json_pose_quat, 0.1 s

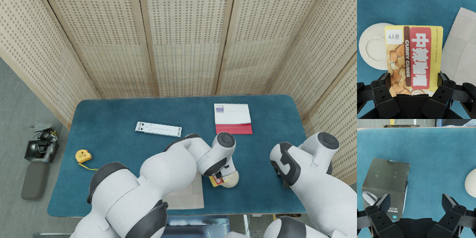R 344 -487 183, 0 0 -100, -1 100 0, 85. L 375 -170 104, -3 1 -100, -37 93 2, 70. Camera 50 -13 1170, 50 2 -87, 0 -100 -2
{"right": {"position": [0.344, -0.487, 0.183], "rotation": [0.002, 0.006, -1.000, -0.001], "gripper": 0.085}, "left": {"position": [0.375, -0.170, 0.104], "rotation": [0.015, 0.191, -0.981, -0.008], "gripper": 0.070}}

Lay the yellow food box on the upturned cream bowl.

{"left": {"position": [0.393, -0.181, 0.109], "rotation": [-0.001, 0.194, -0.981, 0.000], "gripper": 0.030}}
